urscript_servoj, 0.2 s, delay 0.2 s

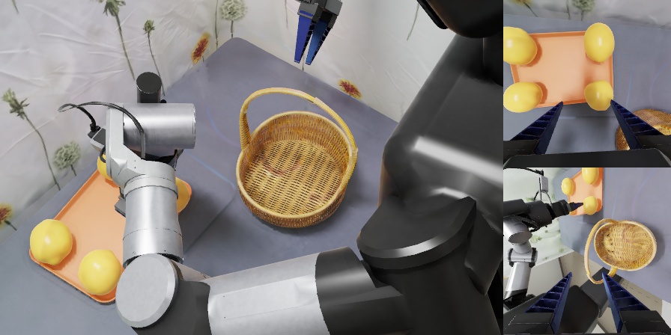R joints -42 -65 14 -107 -114 88 -49, 316 -133 319, -6 70 -72, 0 -72 -70, 60. L joints -58 41 -47 -87 52 80 39, 473 141 111, 29 -6 -95, 0 -100 6, 95. Camera 42 450 968, 29 -45 -84, -84 -55 0
servoj([-0.7402, -1.1393, 0.2378, -1.8689, -1.9952, 1.5327, -0.8482]) # right
rq_move(106) # right
servoj([-1.0077, 0.7198, -0.8259, -1.5112, 0.9087, 1.4040, 0.6830]) # left
rq_move(21) # left

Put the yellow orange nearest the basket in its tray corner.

rq_move(108) # right
servoj([-1.0367, 0.6730, -0.8561, -1.5189, 0.8979, 1.4408, 0.6679]) # left
rq_move(19) # left
